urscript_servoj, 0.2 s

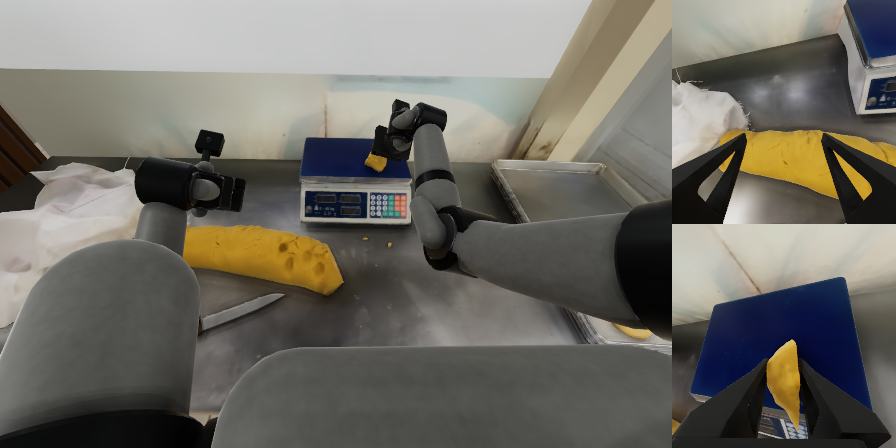R joints -32 -21 17 -70 0 59 -1, 743 -87 164, 70 22 -68, 0 -95 -31, 36. L joints 5 26 15 -143 17 85 -3, 529 306 188, 73 13 -67, -2 -98 -21, 89. Torso joints 697. Base. Camera 62 57 578, 69 -3 -73, -2 -100 2
servoj([-0.5508, -0.3750, 0.2945, -1.2267, -0.0008, 1.0284, -0.0252]) # right
rq_move(152) # right
servoj([0.0858, 0.4593, 0.2672, -2.5042, 0.2970, 1.4912, -0.0445]) # left
rq_move(3) # left
set_torso([0.697])
set_base([0.000, 0.000, 0.0000])

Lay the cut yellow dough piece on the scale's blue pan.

servoj([-0.5493, -0.3750, 0.2945, -1.2191, -0.0008, 1.0195, -0.0263]) # right
rq_move(158) # right
set_base([0.000, 0.000, 0.0002])
